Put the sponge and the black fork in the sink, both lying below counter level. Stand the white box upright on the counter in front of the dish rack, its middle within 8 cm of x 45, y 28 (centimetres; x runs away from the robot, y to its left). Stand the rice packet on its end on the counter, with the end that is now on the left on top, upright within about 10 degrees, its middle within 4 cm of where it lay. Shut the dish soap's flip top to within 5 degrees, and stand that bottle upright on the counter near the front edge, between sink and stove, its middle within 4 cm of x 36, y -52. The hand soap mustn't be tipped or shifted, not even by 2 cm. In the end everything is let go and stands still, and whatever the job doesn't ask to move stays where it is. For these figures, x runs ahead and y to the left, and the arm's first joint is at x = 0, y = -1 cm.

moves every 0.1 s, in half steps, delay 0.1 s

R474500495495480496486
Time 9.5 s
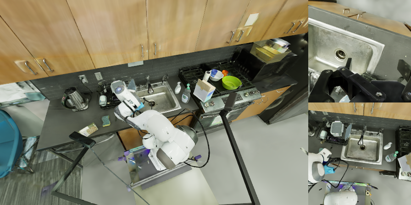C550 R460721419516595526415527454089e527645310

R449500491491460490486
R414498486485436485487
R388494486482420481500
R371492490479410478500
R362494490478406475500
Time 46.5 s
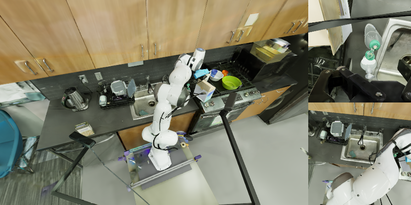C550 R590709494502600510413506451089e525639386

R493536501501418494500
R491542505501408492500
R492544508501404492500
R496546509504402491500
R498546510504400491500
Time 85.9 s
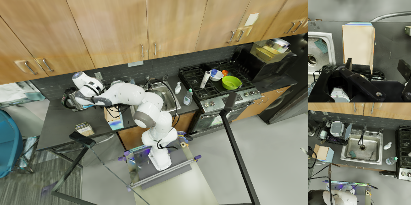C550 R393707413509599506404510474089e494632356

R491506496492498503500
R492506499495498502500
R494502499
R494500499
R495496502
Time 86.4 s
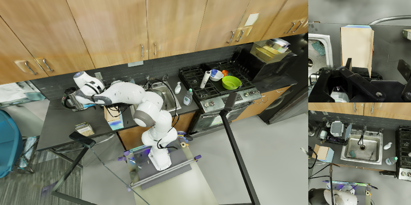C550 R392708413508600502404508472089e494632357

R495496502
R497496501
hold
hold
hold
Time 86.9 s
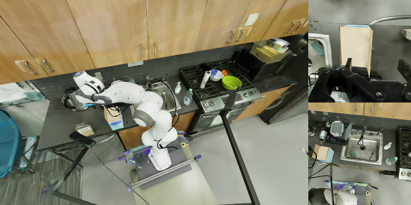C550 R392707413507600502404508472089e494632357

hold
hold
hold
hold
hold
hold
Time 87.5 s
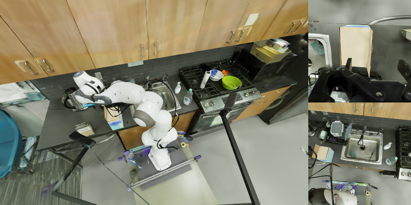C550 R392707413507600502404508472089e494632357

hold
hold
hold
hold
hold
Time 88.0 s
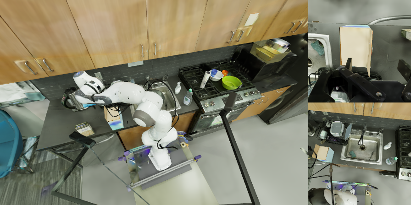C550 R392707413507600502404508472089e494632357

done
